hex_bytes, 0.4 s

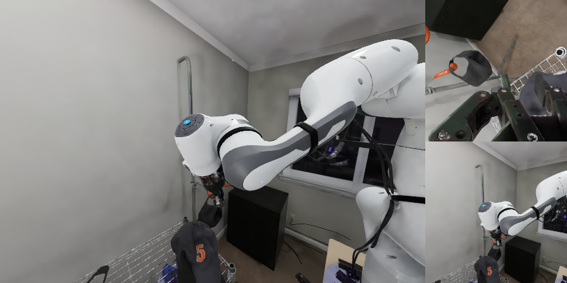R 32 287 460, 24 81 54, 8 54 -84, 34. Camera 633, 0 16 99, 100 0 0

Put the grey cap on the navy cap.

8803C8B613914115F99DB
